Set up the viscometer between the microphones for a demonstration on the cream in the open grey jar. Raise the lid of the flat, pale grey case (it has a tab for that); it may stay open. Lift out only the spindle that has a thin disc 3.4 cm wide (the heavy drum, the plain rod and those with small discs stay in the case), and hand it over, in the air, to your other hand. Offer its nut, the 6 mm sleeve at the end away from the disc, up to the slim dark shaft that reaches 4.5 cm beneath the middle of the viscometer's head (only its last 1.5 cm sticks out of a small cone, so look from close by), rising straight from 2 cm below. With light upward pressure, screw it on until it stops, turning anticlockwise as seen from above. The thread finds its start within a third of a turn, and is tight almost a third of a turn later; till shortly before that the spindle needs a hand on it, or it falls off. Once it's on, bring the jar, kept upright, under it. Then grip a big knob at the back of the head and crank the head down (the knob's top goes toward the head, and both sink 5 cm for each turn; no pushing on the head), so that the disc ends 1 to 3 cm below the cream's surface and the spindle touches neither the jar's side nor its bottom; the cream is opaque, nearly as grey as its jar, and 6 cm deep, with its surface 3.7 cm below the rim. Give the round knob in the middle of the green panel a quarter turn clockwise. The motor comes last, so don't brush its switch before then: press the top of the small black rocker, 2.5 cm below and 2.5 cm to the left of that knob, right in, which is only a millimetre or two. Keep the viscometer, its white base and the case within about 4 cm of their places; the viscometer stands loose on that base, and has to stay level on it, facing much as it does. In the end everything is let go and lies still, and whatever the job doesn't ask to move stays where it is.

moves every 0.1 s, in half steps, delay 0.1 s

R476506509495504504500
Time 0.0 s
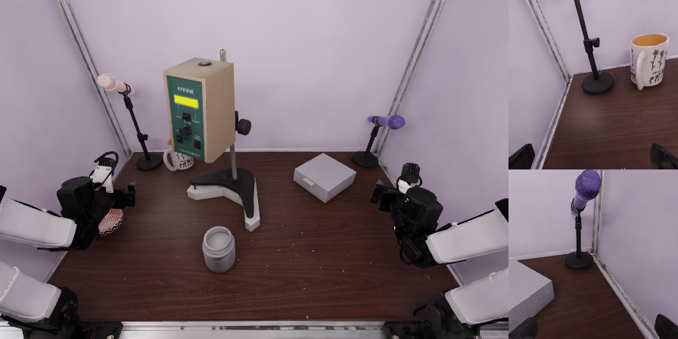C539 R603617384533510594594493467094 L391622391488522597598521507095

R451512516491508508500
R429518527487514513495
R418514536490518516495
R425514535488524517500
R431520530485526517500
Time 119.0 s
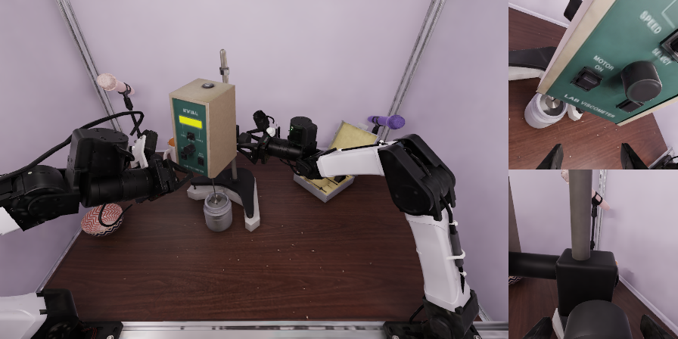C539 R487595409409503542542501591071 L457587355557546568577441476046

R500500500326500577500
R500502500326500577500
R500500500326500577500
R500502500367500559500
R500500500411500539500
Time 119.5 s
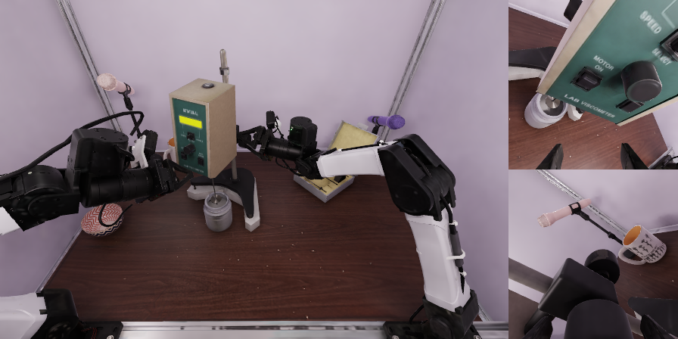C539 R487595410409503541524585546071 L457587355557546568577441476046

R500502500451500522500
R500500500473500511500
R500500500485500507500
R500500500490500503500
R500502500493500503500
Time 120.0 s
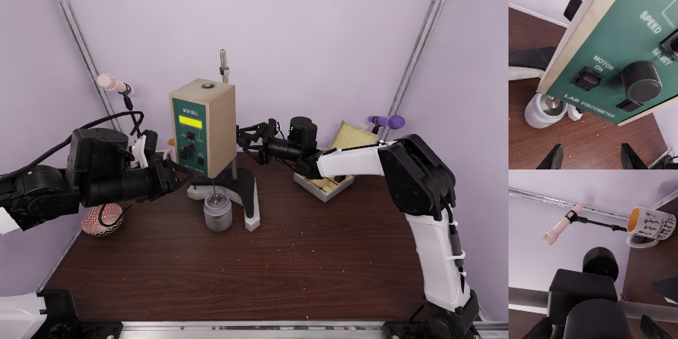C539 R487595410409503541512597521071 L457587355557546568577441476046

hold
hold
hold
hold
R498500501458500518500
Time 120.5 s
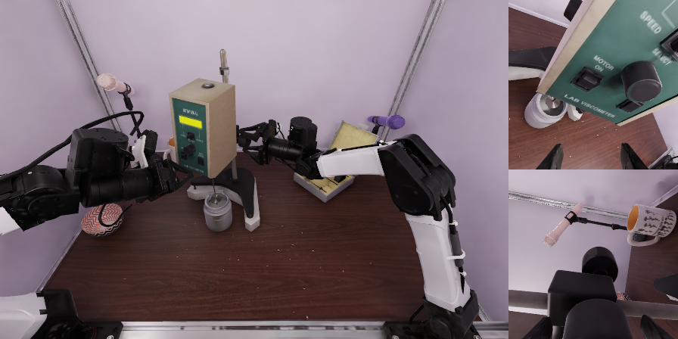C539 R488595410409503541511598517071 L457587355557546568577441476046

R498500501415500538500
R500500500421500536495
R500500500445500524495
R500498500472500513492
R500498500487500506492
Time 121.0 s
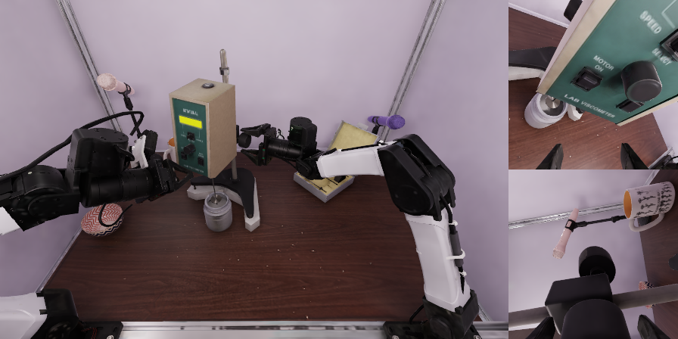C539 R488595410409503541497599485066 L457587355557546568577441476046

R500498500493500503492
R500498500497500503492
R500498500500500500492
R500498500502500499492
R500498500502500499492
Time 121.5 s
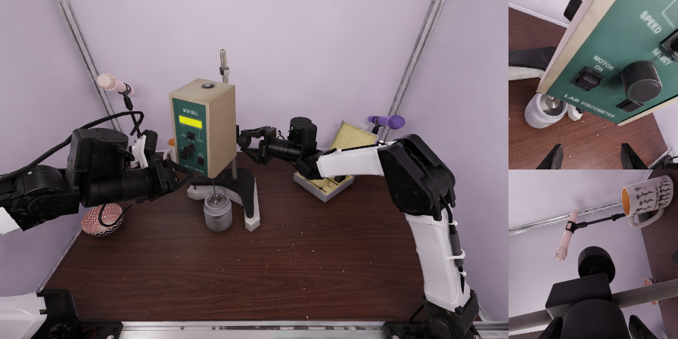C539 R488595410409503541494598480052 L457587355557546568577441476046

R500498500502500499492
R500498500502500499492
R500500500502500499492
R500500500502500499495
R500500500502500499495
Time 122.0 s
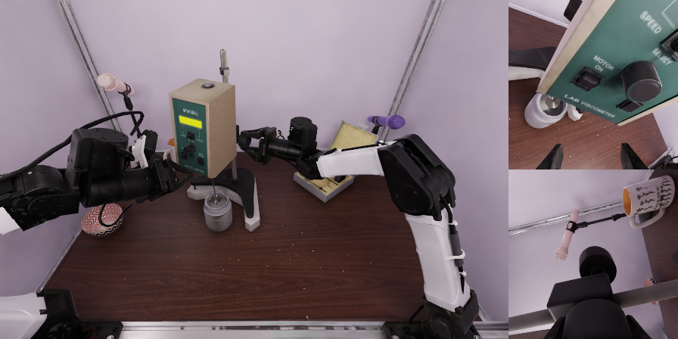C539 R488595410409503541494598480046 L457587355557546568577441476046

R498500501517500492506
R498502501531500485500
R498502501545500479500
R500502503554500474500
R500504503558500473500
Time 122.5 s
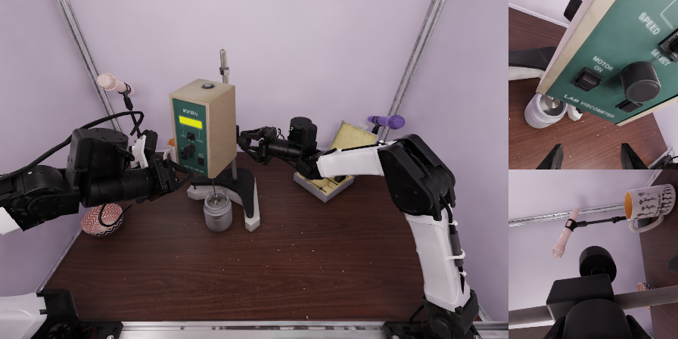C539 R488595410409503541500600492046 L457587355557546568577441476046

R498504501561500474500
R498504501561500474500
R500504503564500474500
R500504503564500474500
R498502501565500473500
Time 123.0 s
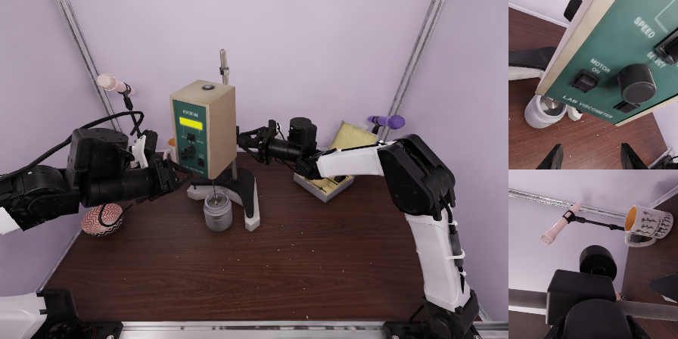C539 R488596410409504541515596523046 L457587355557546568577441476046

R498504501565500473500
R498504501567500474500
R498502501567500474500
R500502500567500474500
R500502500567500474500
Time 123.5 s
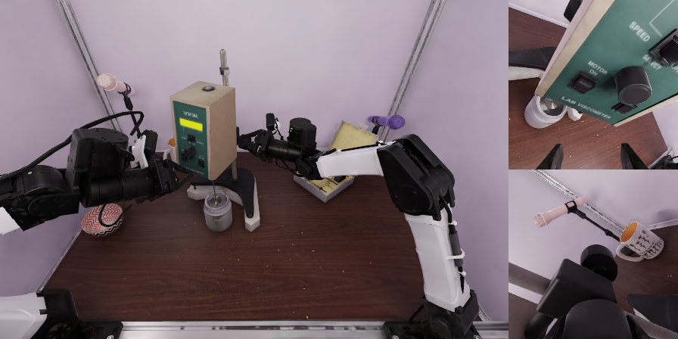C539 R487597410409505541528580553046 L457587355557546568577441476046

R498504501567500474500
R498504501567500474500
R500504500567500474500
R500502500567500474500
R500504500567500474500
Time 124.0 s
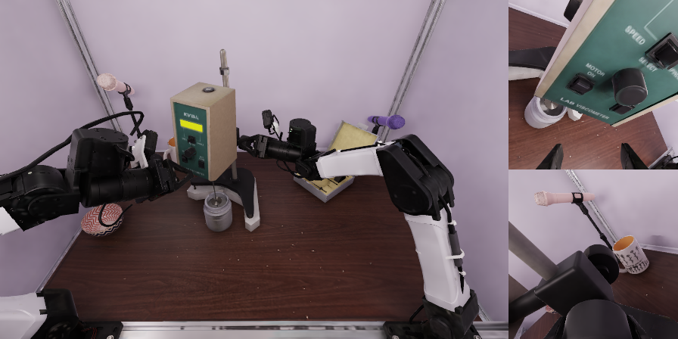C539 R487598410409505541538553576046 L457587355557546568577441476046

R500504500567498474500
R500502500568498476500
R500504500568498476500
R500502500568498476500
R500504500568498476500
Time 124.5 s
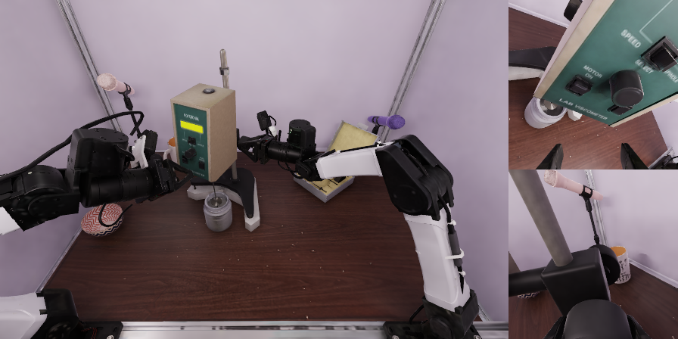C539 R487599409409506542542518589046 L457587355557546568577441476046

R500504500565498476500
R500502500565498476500
R500502500565498476500
R500502500567498474500
R500504500567498474500
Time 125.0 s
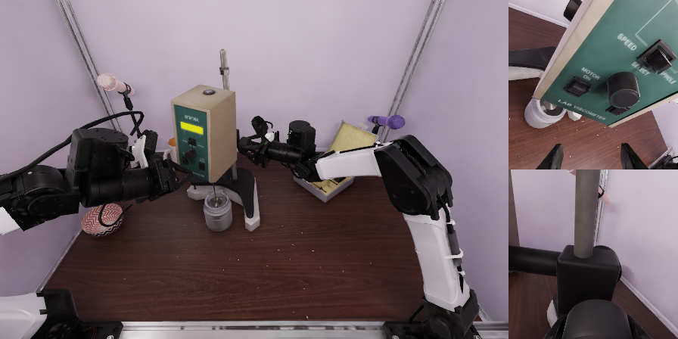C539 R487600409409505542541481589046 L457587355557546568577441476046

R500502500567498474500
R500504500565498476500
R500504500565498476500
R500502500565498476500
R500502500565498476500
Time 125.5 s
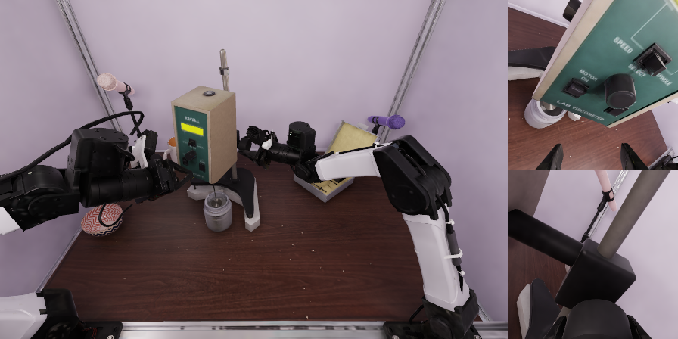C539 R487601410410505542533446578047 L457587355557546568577441476046

R500502500565498476500
R500504500565498476500
R500502500565498476500
R500502500565498476500
R500502500565498476500
